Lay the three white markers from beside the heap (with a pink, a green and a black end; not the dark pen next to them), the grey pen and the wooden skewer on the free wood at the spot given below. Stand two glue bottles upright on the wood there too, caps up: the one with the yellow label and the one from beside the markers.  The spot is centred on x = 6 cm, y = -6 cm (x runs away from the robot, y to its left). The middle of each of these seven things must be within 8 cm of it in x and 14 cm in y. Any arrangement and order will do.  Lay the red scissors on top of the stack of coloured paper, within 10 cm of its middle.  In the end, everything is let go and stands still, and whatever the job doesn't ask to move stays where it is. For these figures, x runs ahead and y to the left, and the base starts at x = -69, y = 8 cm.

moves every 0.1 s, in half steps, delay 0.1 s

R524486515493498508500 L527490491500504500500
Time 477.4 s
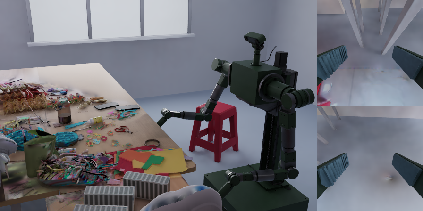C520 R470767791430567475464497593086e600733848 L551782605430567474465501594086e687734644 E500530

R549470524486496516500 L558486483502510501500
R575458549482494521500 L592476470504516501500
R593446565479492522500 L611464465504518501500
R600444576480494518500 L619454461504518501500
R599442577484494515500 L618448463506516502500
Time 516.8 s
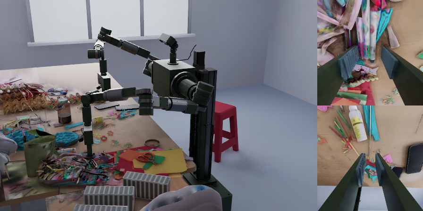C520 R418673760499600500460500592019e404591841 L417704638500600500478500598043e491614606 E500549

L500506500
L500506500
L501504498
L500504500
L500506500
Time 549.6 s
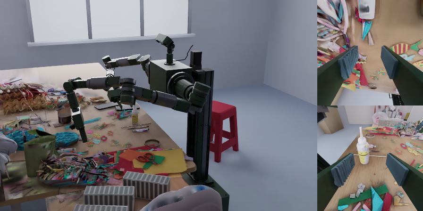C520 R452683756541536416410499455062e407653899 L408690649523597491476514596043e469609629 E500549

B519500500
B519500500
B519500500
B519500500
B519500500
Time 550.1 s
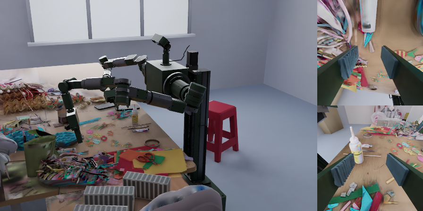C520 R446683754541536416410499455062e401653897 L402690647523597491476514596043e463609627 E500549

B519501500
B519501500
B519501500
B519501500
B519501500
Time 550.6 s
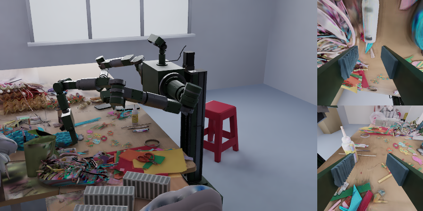C520 R440683752541536416410499455062e395653894 L396690644523597491476514596043e457609624 E500549

B519501500
B519501500
B519501500
B514501500
B509501500
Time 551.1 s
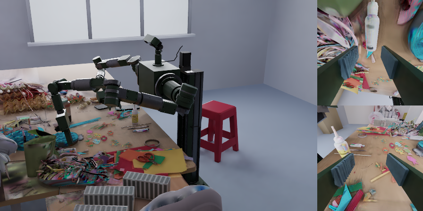C520 R435683750541536416410499455062e391653893 L391690642523597491476514596043e452609623 E500549

hold
hold
hold
hold
L504522500
L507542499498502499500
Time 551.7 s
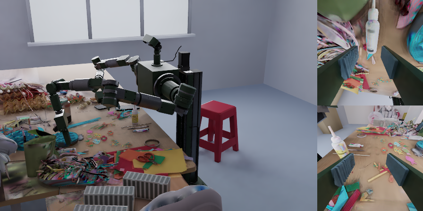C520 R434683749541536416410500455062e389653892 L390692642523597492477514596043e451610622 E500549

L507550499
L505550498500502500500
L503542499
L500536500
L500520500500500500475
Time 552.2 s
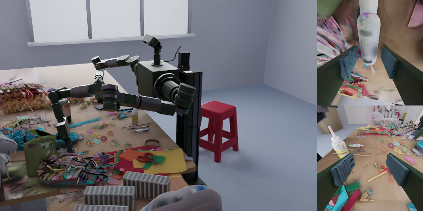C520 R434683749541536416410500455062e389653892 L391703642523597491478514597043e450614620 E500549

L501506498500500500475
L500500500500500500488
L500500500500500500489
L500500500500500500489
L506482502
L509464504
L511454505
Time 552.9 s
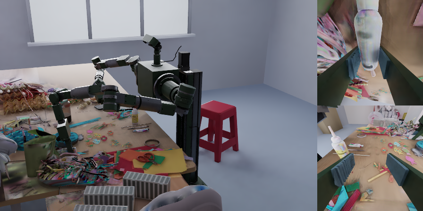C520 R434683749541536416410500455062e389653892 L393701642523597490478515597030e451614620 E500549

L513448505
L507468503
L502490501
hold
hold
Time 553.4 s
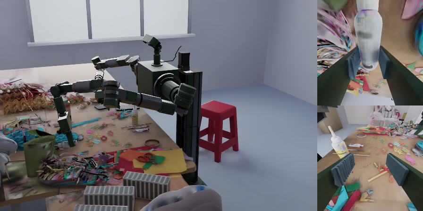C520 R434683749541536416410500455062e389653892 L394694643523597490478515597030e454607617 E500549

hold
L509482504498514506490
L516462509498528510490
L532440502499540519490
L550428494501548524490
L570432470508546529490
L587442451513542531490
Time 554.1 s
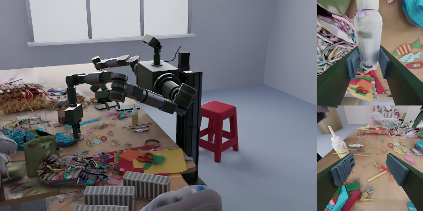C520 R434683750541536416410500456062e389653892 L408679641498599489517512598030e476601598 E500549

L601458437517540533490
L608472431521538532490
L606486441524542531490
L603494453524544531490
L590500476521546528490
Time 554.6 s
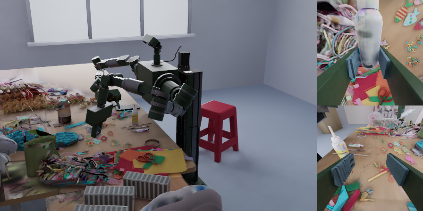C520 R434683749541536416410500456062e389653892 L435674627471595515554504584030e518613570 E500549

L577504497520546525490
L566506518521546522490
L559508530522548520490
L552510547522548520490
L550510557525548519490
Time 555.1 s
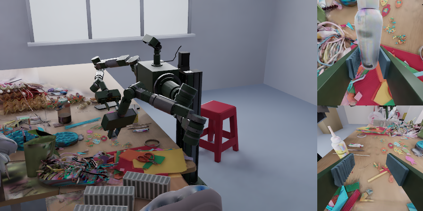C520 R434683749541536417411500455062e389653892 L452676635467582547586505551030e545630564 E500549

L549512572528548516490
L548516582530548512490e513512501
L549520598533550509490e486502498
L549520608534548507490
L551528618536544502490
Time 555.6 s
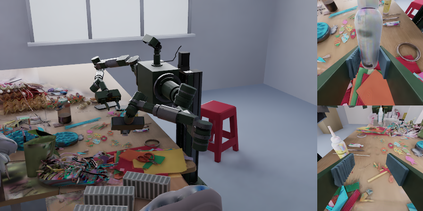C520 R434683749541536417411500455062e389653892 L463680657486563576599507513030e546636564 E500549

L553534623538540498490
L552540621536532495490
L555544624538528492490
L554550615535520488490
L553556608531512487490
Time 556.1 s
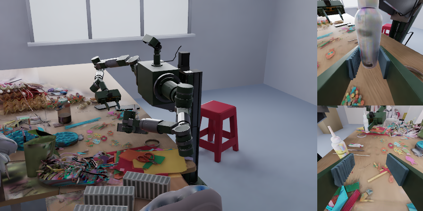C520 R434683749541536417411500455062e389653892 L476690689512533594599504486030e527645564 E500549

L540552577522504489490
L528544548515500491490e491582516
L511524522506500496490e505554509
L506508507
hold
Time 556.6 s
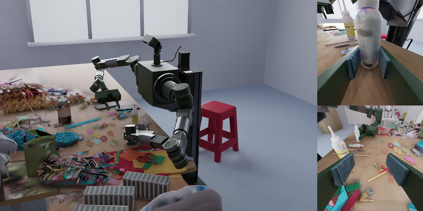C520 R434683749541536416410500455062e389653892 L483699701515521596599500484030e520659567 E500549

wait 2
L500502500
L500504500
L500506500
L500506500e514524503
L500506500e516528504
L502508501
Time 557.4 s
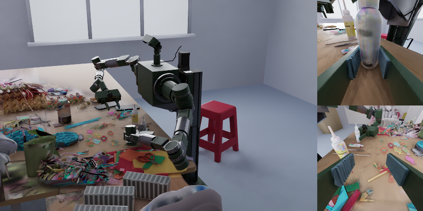C520 R434683749541536416410500455062e389653892 L483700700515521596599500484030e521661568 E500549

L502508501
L500500500
L500500500
hold
hold
L500502500500500500518
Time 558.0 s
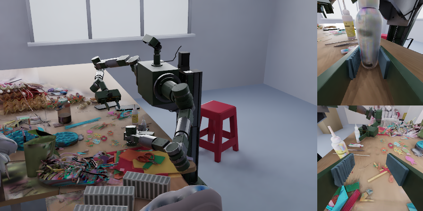C520 R434683749541536416410500455062e389653892 L483700701515521597599500484030e522663568 E500549

L500500500500500500518
L500500500500500500508
hold
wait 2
L495494474
L491486449
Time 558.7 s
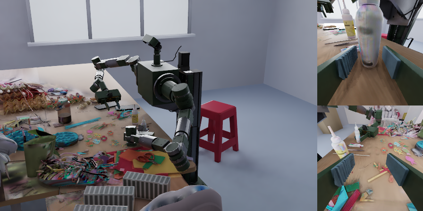C520 R434683749541536416410500455062e389653892 L483701699516521596599500484047e524662568 E500549

L488476435
L489468431
L489464437e549490496
L490464444e542496498
L497480471
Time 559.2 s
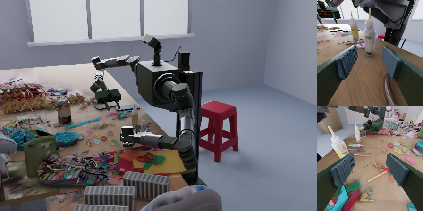C520 R434683749541536416410500455062e389653892 L480693682516522596599500484047e533658566 E500549

L499494493
hold
hold
hold
hold
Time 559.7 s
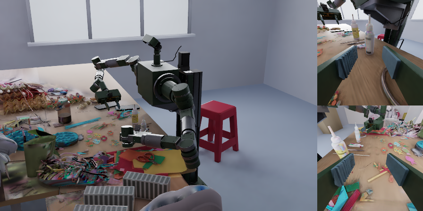C520 R434683749541536416410500455062e389653892 L480692681516522596599500484047e535658566 E500549

hold
hold
hold
hold
hold
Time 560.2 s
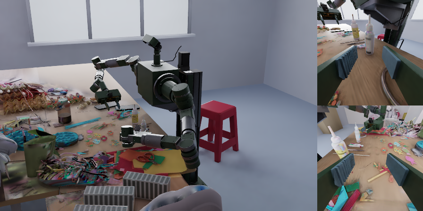C520 R434683749541536416410500455062e389653892 L480692681516522596599500484047e535658566 E500549

hold
hold
hold
hold
hold
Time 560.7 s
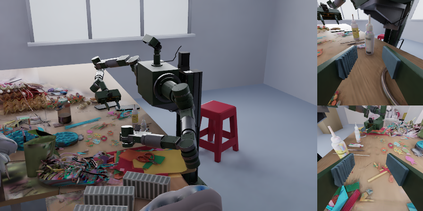C520 R434683749541536416410500455062e389653892 L480692681516522596599500484047e535658566 E500549

done
